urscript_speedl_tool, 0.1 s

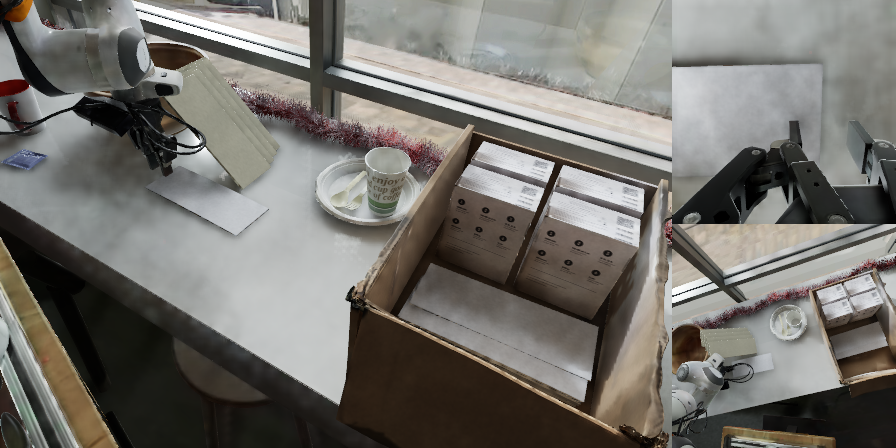R -362 576 800, 3 100 -2, -82 4 57, 39. Camera 603, 2 68 74, 100 -2 0

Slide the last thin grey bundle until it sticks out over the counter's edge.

speedl(in_tool([0.000, 0.000, 0.000, 0.00, 0.00, 0.00]), a=5)
rq_move(138)
